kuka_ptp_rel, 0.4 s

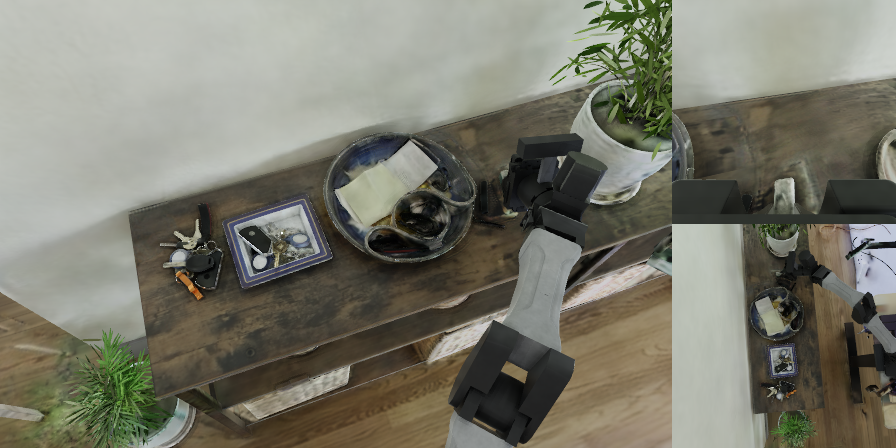R joints -48 163 148 -15 -30 -17, 524 -469 29, 87 -22 -44, -23 -97 2, 16. Camera 152 3 757, 47 -16 -87, -32 -95 0

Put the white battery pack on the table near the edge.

PTP_REL {A1 0.07, A2 -5.92, A3 -6.01, A4 3.20, A5 0.49, A6 0.53}
GRIP(0.0)
